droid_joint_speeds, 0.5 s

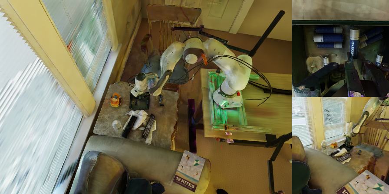R joints -19 61 17 -96 -34 153 -72, 629 -10 37, 1 1 -100, -100 -5 -1, 14. Camera 519 729 1494, 5 -46 -89, -100 -10 0

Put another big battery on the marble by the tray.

[-0.08, -0.17, 0.09, -0.11, 0.02, -0.08, -0.02, 1.00]
